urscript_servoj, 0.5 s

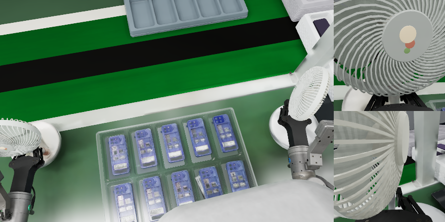R joints -35 40 -16 -105 34 -31 -35, 383 -357 147, 97 -22 -6, -23 -97 -11, 19. L joints 46 54 -6 -103 -63 -24 -6, 398 399 154, 98 -13 -14, -10 -97 21, 19. Camera 123 68 887, 38 -7 -92, -18 -98 0
servoj([-0.6107, 0.7023, -0.2713, -1.8374, 0.5973, -0.5324, -0.6104]) # right
rq_move(190) # right
servoj([0.7962, 0.9439, -0.0967, -1.8014, -1.0948, -0.4245, -0.1039]) # left
rq_move(189) # left

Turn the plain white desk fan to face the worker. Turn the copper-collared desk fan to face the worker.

servoj([-0.7948, 0.9581, -0.2475, -1.7370, 0.8186, -0.7985, -0.1716]) # right
rq_move(255) # right
servoj([0.7463, 0.7388, 0.0395, -1.9660, -0.8383, -0.4134, 0.3772]) # left
rq_move(253) # left
